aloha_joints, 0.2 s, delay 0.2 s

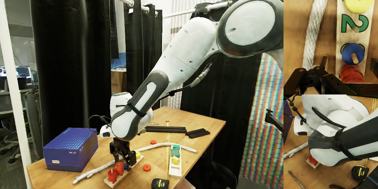R joints 14 29 3 -115 -1 146 -82, 584 178 23, -1 -1 -100, -99 -17 1, 71. Camera 125 470 495, 72 -65 -24, -68 -74 -2
[0.246, 0.504, 0.049, -2.007, -0.023, 2.540, -1.438, 0.82]

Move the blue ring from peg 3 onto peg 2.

[0.218, 0.478, 0.056, -2.041, -0.017, 2.556, -1.482, 0.81]
